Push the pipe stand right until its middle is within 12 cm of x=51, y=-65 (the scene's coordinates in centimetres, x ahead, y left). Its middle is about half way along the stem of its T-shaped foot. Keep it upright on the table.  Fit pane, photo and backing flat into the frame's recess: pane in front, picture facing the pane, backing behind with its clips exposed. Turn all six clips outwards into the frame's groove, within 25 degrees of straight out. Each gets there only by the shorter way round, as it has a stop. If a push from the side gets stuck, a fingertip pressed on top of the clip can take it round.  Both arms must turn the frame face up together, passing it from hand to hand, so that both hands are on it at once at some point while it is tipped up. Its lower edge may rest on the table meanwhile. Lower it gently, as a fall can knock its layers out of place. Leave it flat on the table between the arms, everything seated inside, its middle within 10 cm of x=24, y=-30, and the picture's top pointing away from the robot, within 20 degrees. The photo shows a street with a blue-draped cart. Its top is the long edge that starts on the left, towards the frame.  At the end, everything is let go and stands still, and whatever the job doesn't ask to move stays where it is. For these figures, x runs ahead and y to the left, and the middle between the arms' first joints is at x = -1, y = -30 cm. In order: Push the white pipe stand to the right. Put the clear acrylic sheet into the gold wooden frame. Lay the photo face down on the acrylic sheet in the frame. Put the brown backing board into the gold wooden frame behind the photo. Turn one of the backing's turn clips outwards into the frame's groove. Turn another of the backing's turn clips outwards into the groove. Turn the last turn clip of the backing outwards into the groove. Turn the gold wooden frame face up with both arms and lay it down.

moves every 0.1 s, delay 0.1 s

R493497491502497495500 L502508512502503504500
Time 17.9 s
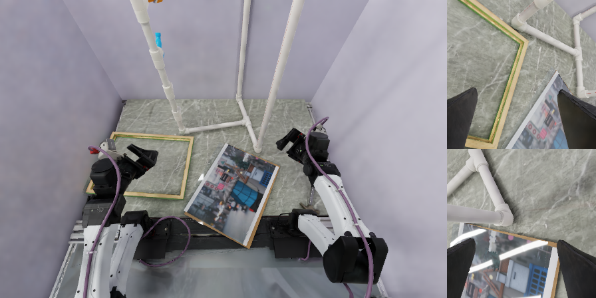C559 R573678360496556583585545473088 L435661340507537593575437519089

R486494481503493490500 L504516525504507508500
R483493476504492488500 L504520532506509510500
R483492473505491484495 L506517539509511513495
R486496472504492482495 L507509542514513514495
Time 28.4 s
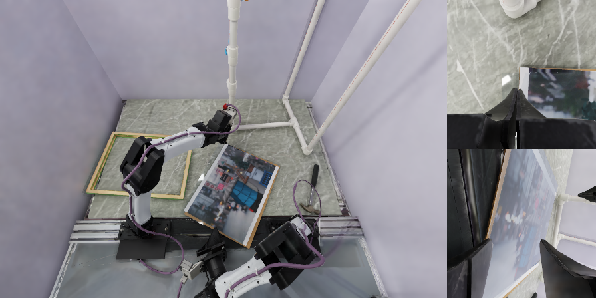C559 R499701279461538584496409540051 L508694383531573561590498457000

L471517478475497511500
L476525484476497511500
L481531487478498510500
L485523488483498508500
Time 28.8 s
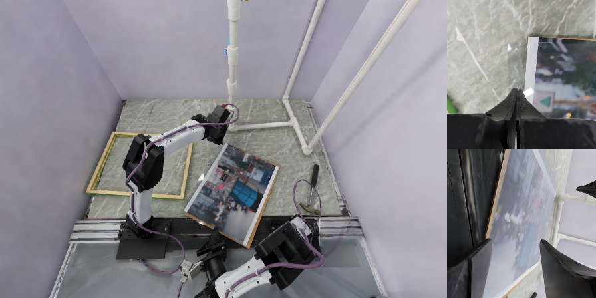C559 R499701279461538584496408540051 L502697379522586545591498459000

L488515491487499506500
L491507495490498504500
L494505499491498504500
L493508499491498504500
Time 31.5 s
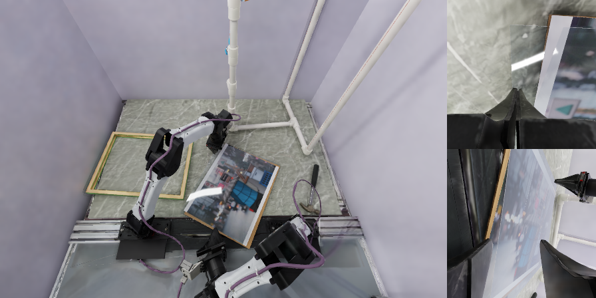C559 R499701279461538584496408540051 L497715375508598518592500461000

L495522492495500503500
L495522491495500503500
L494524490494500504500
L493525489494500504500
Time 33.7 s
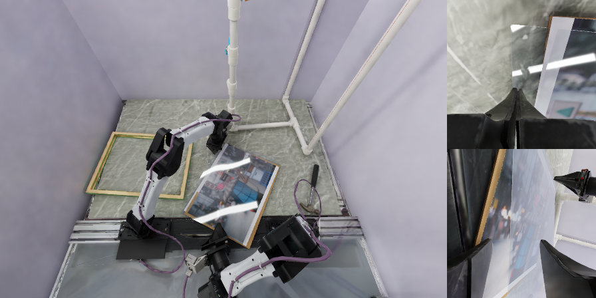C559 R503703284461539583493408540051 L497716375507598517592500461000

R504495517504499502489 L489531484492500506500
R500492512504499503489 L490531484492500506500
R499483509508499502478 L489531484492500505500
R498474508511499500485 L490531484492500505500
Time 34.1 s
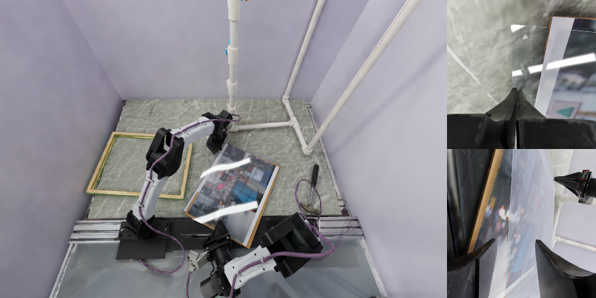C559 R504703287460539583491408538039 L497716375507598517592500461000

R498470507515498499475 L489531484492500506500
R496469506517497497485 L490531484492500506500
R497473506518497497484 L490531484492500505500
R499477508518497496494 L490531484492500505500
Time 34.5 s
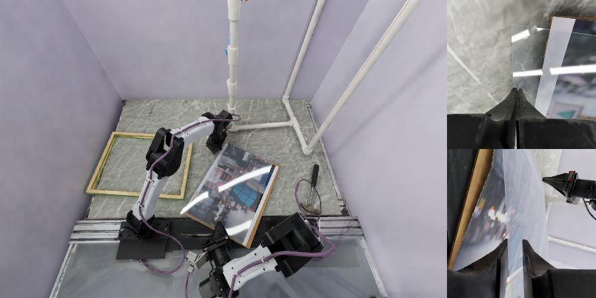C559 R503699287460534585489406532012 L497716375507598517592500461000

R501483507515498496490 L490531484492500505500
R501485507511499499492 L491531483492500505500
R500487506508499501494 L492531483492500505500
R498488505506500504500 L492531482492500505500
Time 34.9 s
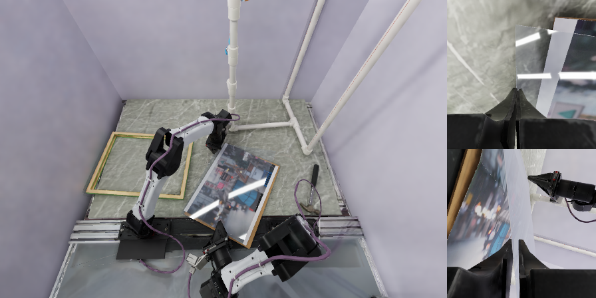C559 R503696288460528587481404522005 L496716375507598517592500461000

R497489504505500505500 L492531482492501505500
R497489504505500506500 L492531482492500505500
R496490504504500506497 L492531482492500505500
R497492503503500506497 L492532482492501505500
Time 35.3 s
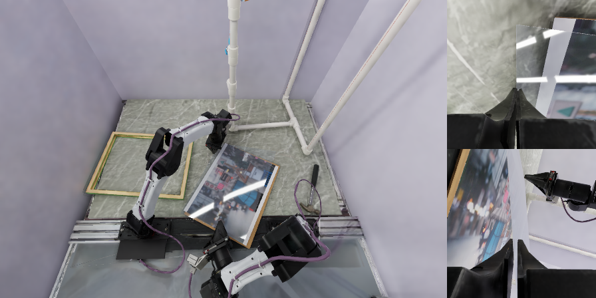C559 R503695288460526588480404519003 L496716375507598518592500461000

R497495503502500505498 L493533482491501505500
R498497502501500505498 L493533482491501505500
R498497502501500503498 L493533482491501505500
R498498502 L493534481491501505500
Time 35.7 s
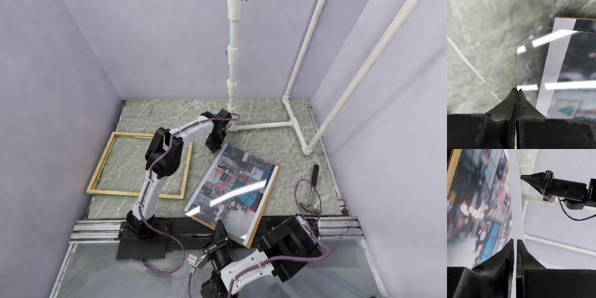C559 R503694288459523588483403517003 L496715375507598518592500461000

R499499502 L493534481491501505500
L493535481491501505500
L493535481491501505500
L499522488495501502500
L504509495499501499500
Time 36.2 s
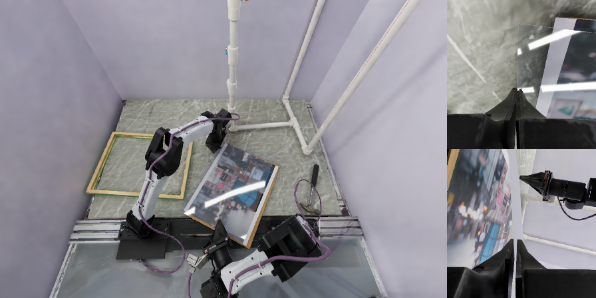C559 R503693288458522588484403517002 L496715376507598518592500462000

L509498501502501497500
R502501500 L509499501502501497500
R503501500 L510488502504501495500
R504501499499500497500 L511476504506501493500
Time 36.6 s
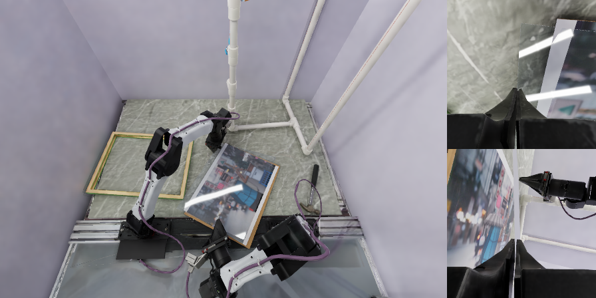C559 R502693289458520588487402517001 L496714376507598519592501462000

R504502499499500497500 L501465504508500493500
R504501499499500497500 L492454504509498493500
R504501499499500496500 L482446503510497494500
R504501499500500496500 L482452504509497495500
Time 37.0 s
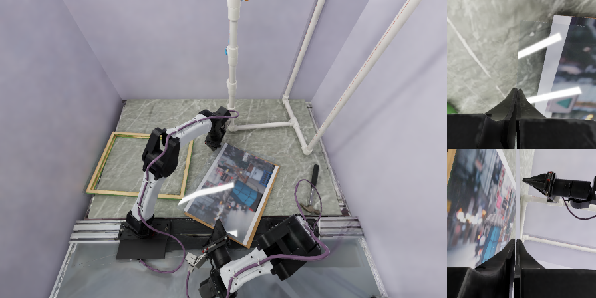C559 R502693289458520588488402517001 L495709377510597522593499462000

R504490499500500496500 L466456504508496497500
R503478499500500496500 L452460502508496498500
R503465502497501499500 L445466500507496499500
R503457505494502501500 L446465504508496499500
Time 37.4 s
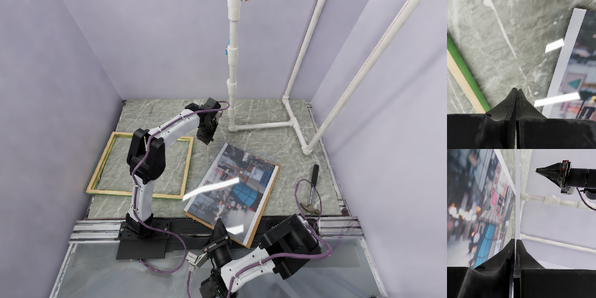C559 R503690290458520589486402516001 L485698378511595529595498468000

R502453506492503503500 L454466507510498498500
R502465506493503500500 L470477504508501498500
R503469510492504499500 L470483502507501499514
R505471513491505498500 L467483504508500499509
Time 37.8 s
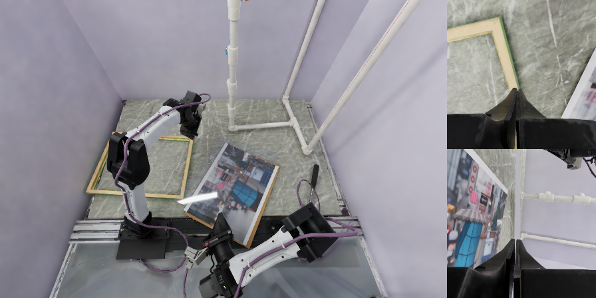C559 R504676292458522588495402521001 L470690380510593534597499474000

R507466516488506500500 L461481505509500499508
R504470512489505501500 L468480505509500498500
R505469511488504502500 L468480506509500498510
R505470511488504501500 L468482506509501498510
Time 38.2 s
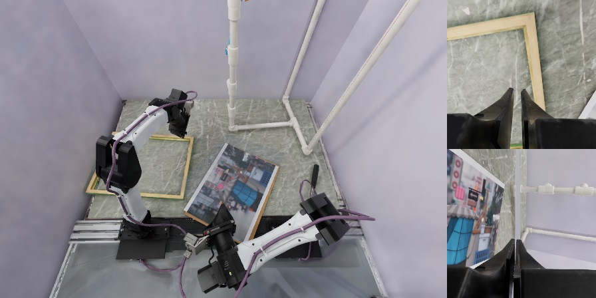C559 R506665297462527589501404529001 L458687381508592538598500479009

R506467514487505501500 L462486504509501498508
R504472511488504501500 L467487504508501498500
R505471511488503502500 L468486505509501498511
R506472511487503503500 L469486507510501498511
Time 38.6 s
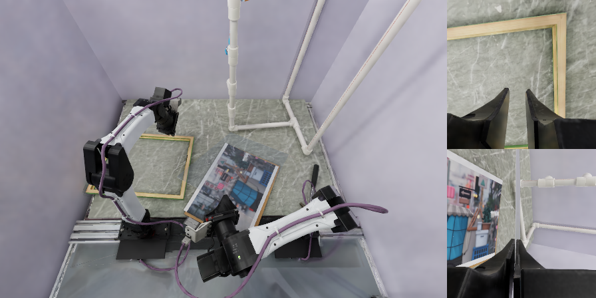C559 R508655301465532588510408538001 L446685382507591542598500483019

R506468513486504504500 L464488506510501498508
R504472510487503504500 L468489505509501499500
R504472510487502505500 L468488506510501499511
R505474509487502505500 L469489507510502499511
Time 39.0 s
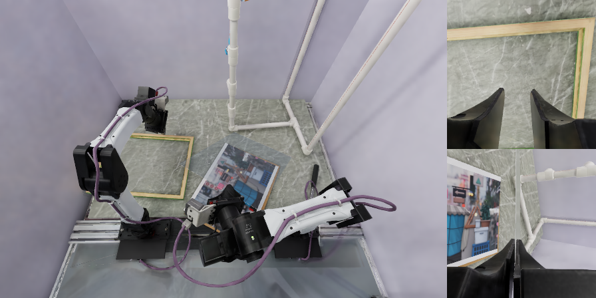C559 R511644306468538587519413545001 L434683384506589546599500487030

R505472511486502506500 L463490507510501499508
R503476508488501505500 L468490507510501499500
R503477507488501506500 L468490507510501500511
R503478507487501507500 L470490507510502500511
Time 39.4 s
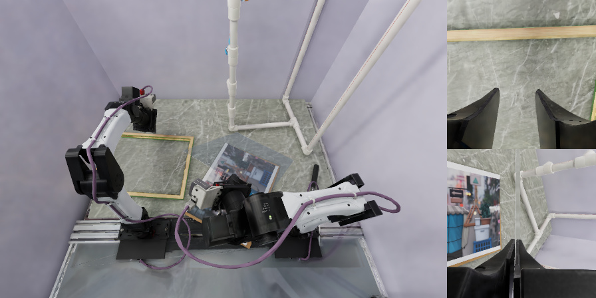C559 R514635311469543585528419552001 L422683385505587550600499491041

R503476509486501509500 L464490508511502499508
R501481506488500508500 L469490507510501500500
R501482505488500508500 L468492507510501500510
R500482504487499509500 L470494508510502500510
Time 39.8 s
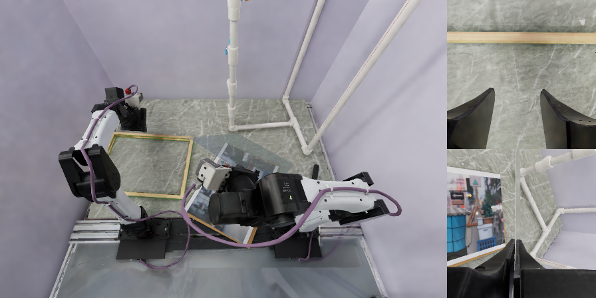C559 R518628315469547583539427556001 L410682386503584554600499495051

R500480506486500511500 L464495509510502500508
R497485504488499509500 L469497508509502500500
R496487502488498509500 L468499509508502500510
R496487502487498510500 L469501511509502500510
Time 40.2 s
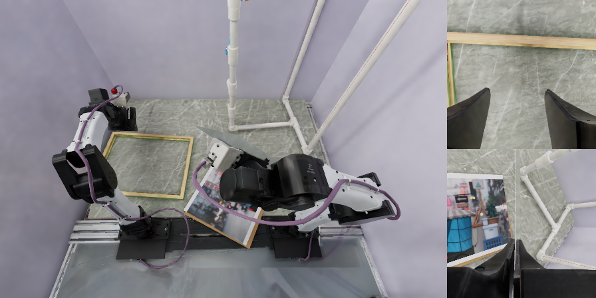C559 R521621318468551580548436560001 L398681387502581559600499499061

R497485504487499512500 L464500513509502500507
R494487503489499511500 L467497513509501500500
R491492501490497509500 L471494514509502501500
R488495499490497509500 L478491516510503501500
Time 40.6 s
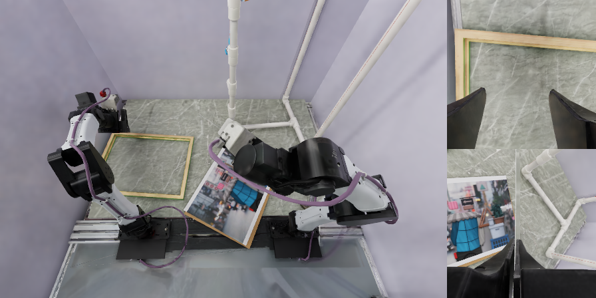C559 R525616321467554577557446562001 L387684387501580560600497502070

R487495500490497509500 L480490516510503502500
R486494499491497509500 L481490515510503502500
R484495498492496508500 L483491514509503502500
R481498498493496507500 L487490513508503502500
